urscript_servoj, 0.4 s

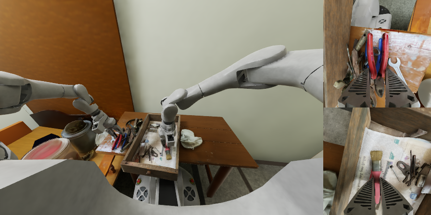R joints 17 -22 -124 -106 -13 11 56, 178 -4 28, 12 2 -99, -14 99 0, 16. L joints -13 59 126 -63 61 -62 11, 272 355 30, 11 -35 -93, -7 93 -36, 49. Base. Camera -239 22 582, 86 1 -51, 0 -100 -1
servoj([0.2903, -0.3835, -2.1586, -1.8560, -0.2260, 0.1905, 0.9841]) # right
rq_move(220) # right
servoj([-0.2336, 1.0221, 2.1923, -1.0958, 1.0697, -1.0736, 0.1929]) # left
rq_move(151) # left
set_base([0.000, 0.000, 0.0000])

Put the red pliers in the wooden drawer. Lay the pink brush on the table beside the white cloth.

servoj([0.3471, -0.4114, -2.1348, -1.9009, -0.1726, 0.2008, 1.0213]) # right
rq_move(233) # right
servoj([-0.3093, 1.0609, 2.1926, -1.1324, 1.0533, -1.1390, 0.1507]) # left
rq_move(162) # left
set_base([0.000, 0.000, -0.0006])
